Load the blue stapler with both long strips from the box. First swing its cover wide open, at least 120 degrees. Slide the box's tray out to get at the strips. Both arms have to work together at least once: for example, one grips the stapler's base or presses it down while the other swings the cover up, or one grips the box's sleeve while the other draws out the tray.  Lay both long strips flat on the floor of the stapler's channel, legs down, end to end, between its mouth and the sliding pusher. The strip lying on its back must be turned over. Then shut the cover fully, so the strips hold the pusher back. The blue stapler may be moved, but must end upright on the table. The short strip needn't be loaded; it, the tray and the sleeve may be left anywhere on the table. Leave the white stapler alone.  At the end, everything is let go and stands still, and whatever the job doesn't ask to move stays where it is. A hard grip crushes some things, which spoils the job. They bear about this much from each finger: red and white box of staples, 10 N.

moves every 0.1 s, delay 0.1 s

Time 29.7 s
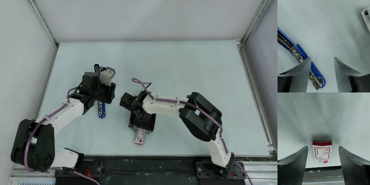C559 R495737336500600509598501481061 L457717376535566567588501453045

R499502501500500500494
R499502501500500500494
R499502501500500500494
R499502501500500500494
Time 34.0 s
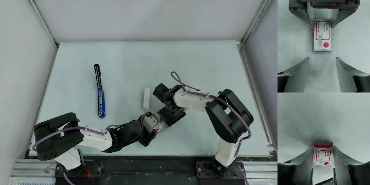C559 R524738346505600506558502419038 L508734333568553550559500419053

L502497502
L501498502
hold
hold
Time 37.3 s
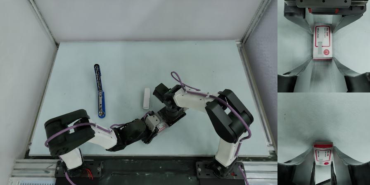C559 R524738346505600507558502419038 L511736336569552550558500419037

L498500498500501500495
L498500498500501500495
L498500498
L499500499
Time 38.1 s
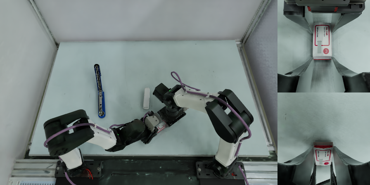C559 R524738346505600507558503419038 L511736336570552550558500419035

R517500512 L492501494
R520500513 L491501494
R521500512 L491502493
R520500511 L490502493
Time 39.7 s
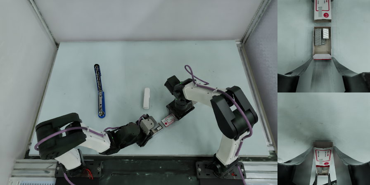C559 R535738354506600506559502419039 L506736332570552550558501418035

L499502500
L499502500
L499502500
L499502500
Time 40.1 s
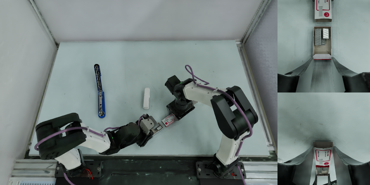C559 R535738354506600506559502419039 L505736332569552550558501419035

hold
L499502500
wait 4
R500500499500500500514 L500503499
R500500499500500500514 L500504499
R500500499500500500511 L500504499
L500502500
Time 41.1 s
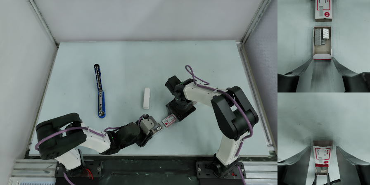C559 R535738353506600506559502419051 L505737332569553550558501419035

R499494500
R499488500
R499478501
R499470502
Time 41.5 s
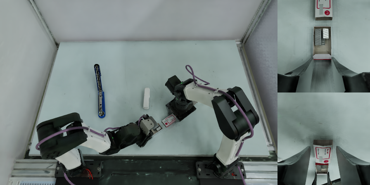C559 R535737353505600507559502419052 L505737332569553550558501419035

R485473492498500503495
R472481479495500505495
R456490462491501508495
R442494452489501511495
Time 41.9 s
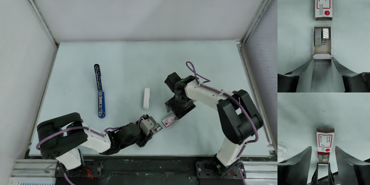C559 R532730352502600507560504420047 L505737332569553550558501419035

R445498456489503511495
R453502463490505510495
R470510478493506507495
R482518487494506504495
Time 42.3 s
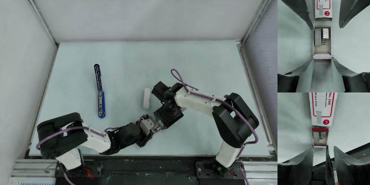C559 R517729339493600499562503421041 L505737332569552550558501419035

R491518493496505502495
R494514496496504501495
R495511497497503500495
R495509497497502499495
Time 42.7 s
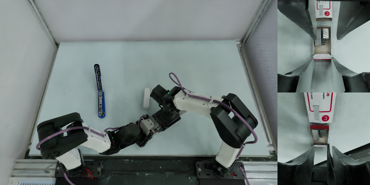C559 R514731337489599498559504419034 L505737332569552550558501419035

R497509496497502499495
R498509495496501498495
R498508496497501499495
R498505496498500499495
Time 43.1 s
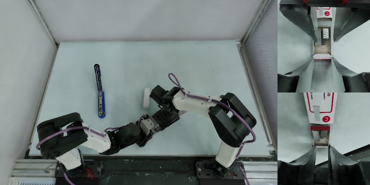C559 R514733337490599496558503419028 L505737332569552550558501419035

R498501498499500500495
R499499499500500500495
R500499501500500500495
R501499501500500500495
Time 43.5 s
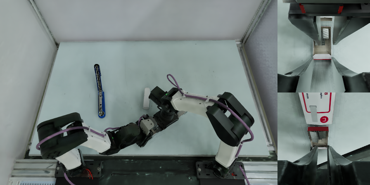C559 R513734336490599495558502418021 L505737332569552550558501419035

R500499501500500500495
R500499501500500500495
R500499501500500500495
R500499502501500500495
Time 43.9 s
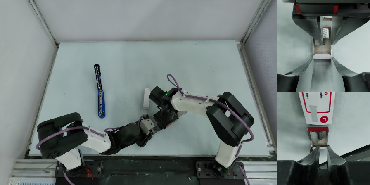C559 R513734336490599495558502418015 L505737332569552550558501419035

R499499502501500500495
R499499502501500500495
R500499502501500500495
R499499502
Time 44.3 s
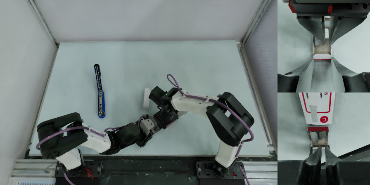C559 R513734336490599495558502418006 L505737332569552550558501419035

hold
hold
R500499502501500500505
R500503502500500500505
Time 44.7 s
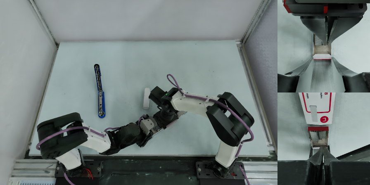C559 R513734336490599495558502418001 L505737332569552550558501419035

R500506501500500500505
R501510501
R502512501
R503512500
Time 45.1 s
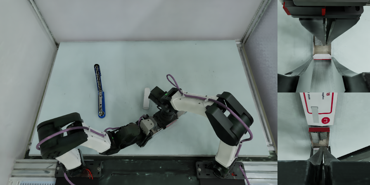C559 R513735337490599495558502418001 L505737332569552550558501419035

R504512498
R506511497
R507509496
R507508496
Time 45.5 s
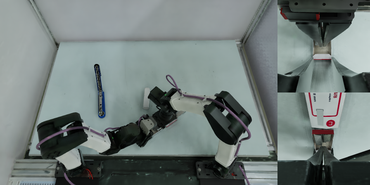C559 R512736338489599496558504418001 L505737332569552550558501419035

R507507495
R508507495
R507506495
R505504497
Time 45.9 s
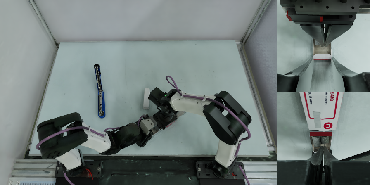C559 R513737337490599495558502418001 L505737332569552550558501419035

R502502499
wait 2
R500501500
R500502500
R499502499
R498502499
R497502498
R496501497
R495501497
R494501496
R493501496
R493501495
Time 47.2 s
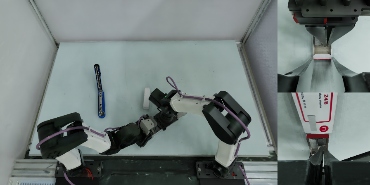C559 R513738336490599495558501418001 L505737332569552550558501419035

R493501496
R494501496
R495501497
R495501497
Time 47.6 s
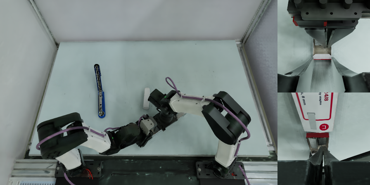C559 R513738336490599495558502418001 L505737332569553550558501419035

R495501497
R496501498
R497501499
hold
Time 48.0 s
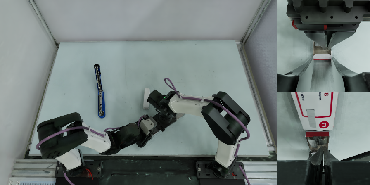C559 R512738335490599495558502418001 L505737332569553549558501419035

hold
R501499502
R501498503
R501498503
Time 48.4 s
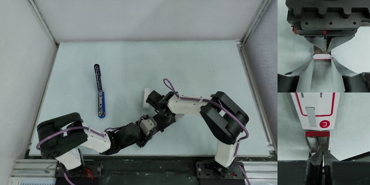C559 R511739335490599494558501419001 L505737332569553550558501419035

R501497503
R501497503
R500497503
R500497502
R500497502
R500497501
R500497501
R499497501
R500497501
R499497501
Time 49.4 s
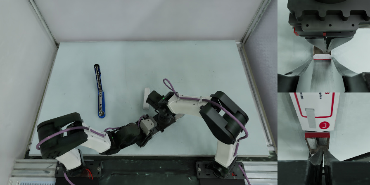C559 R511739335490599495558501419001 L505737332569552550558501419035

R499497500
R499497500
R499497500
R499498500
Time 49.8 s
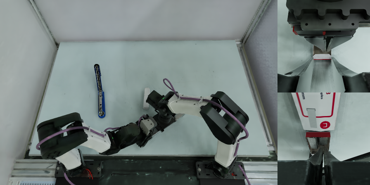C559 R511739335490599495558502419001 L505737332569552550558501419035

hold
hold
hold
R500500499500500500506
R500499499500500500506
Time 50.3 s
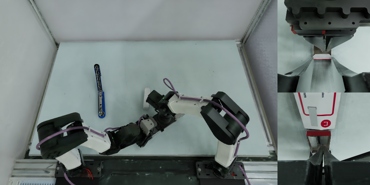C559 R511738335490599495558502419002 L505737332569552550558501419035

R500499499500500500506
hold
hold
hold
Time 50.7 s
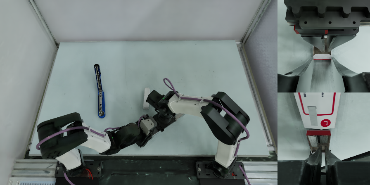C559 R511738335490599496558502419006 L505737332569552550558501419035

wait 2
R501500501
R501500502
R503500503
R505500504
R506500505
R506500504
R504500502
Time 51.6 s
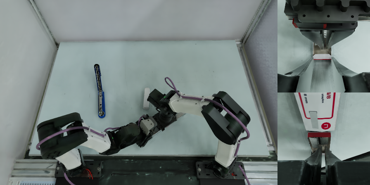C559 R512738336490599496557502418006 L505737332569552550558501419035

R503501500
R502501499
R502501499
R502501499
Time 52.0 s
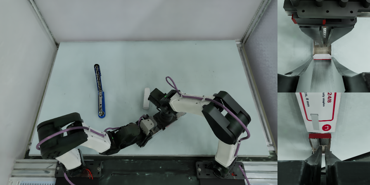C559 R513738337490599496557502418006 L505737332569552550558501419035

R502501499
hold
hold
hold
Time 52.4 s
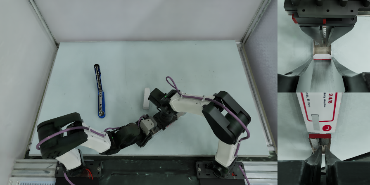C559 R513738337490599496558502418006 L505737332569552550558501419035

hold
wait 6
R502501500
R502501501
R502501501
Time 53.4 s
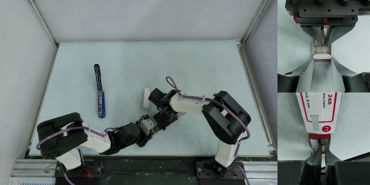C559 R513738337490599496558502419006 L505737332569552550558501419035

hold
R500500500500499500495
R500500499500499501495
hold
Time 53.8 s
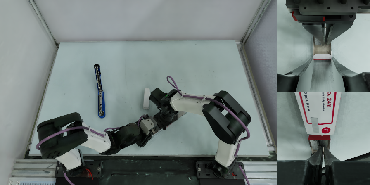C559 R514738337490599496558502418001 L505737332569552550558501419035

hold
hold
R498500501
R497500501
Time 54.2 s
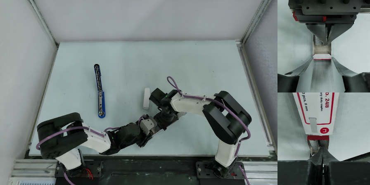C559 R514738337490599495558502419000 L505737332569552550558501419035

R497500500
R495500499
R494500497
R493500496
R493500496
R493500496
R494500497
R494500498
R495500498
R495500498
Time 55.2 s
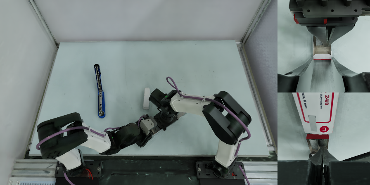C559 R513738336490599495559502419000 L505737332569552550558501419035

R496500500
R497500501
R498500502
R498500501
